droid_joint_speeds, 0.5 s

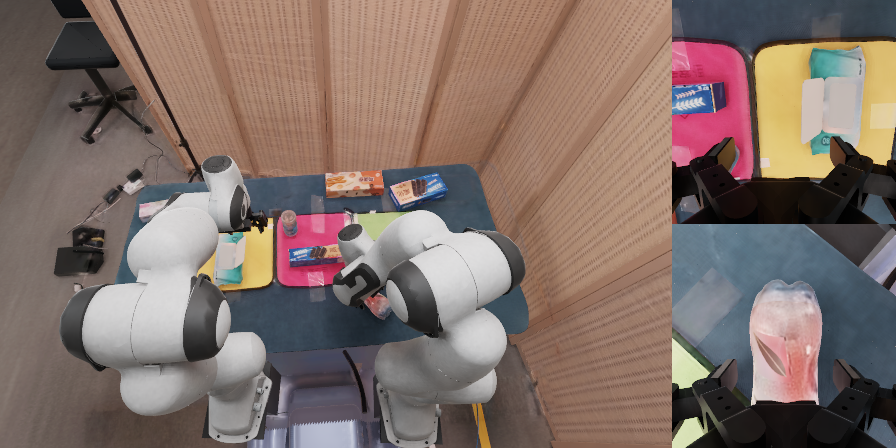R joints -6 4 30 -161 -17 145 128, 269 -146 41, -22 -25 -94, -73 68 -2, 85. L joints 14 -14 -14 -150 -5 136 134, 420 258 195, 0 0 -100, -9 100 0, 85. Camera -122 -37 1183, 50 1 -86, 3 -100 0

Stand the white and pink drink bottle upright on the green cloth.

[-0.02, 0.00, 0.02, 0.00, -0.01, -0.01, 0.01, 0.64, 0.00, 0.00, 0.00, 0.00, 0.00, 0.00, 0.00, 0.00]
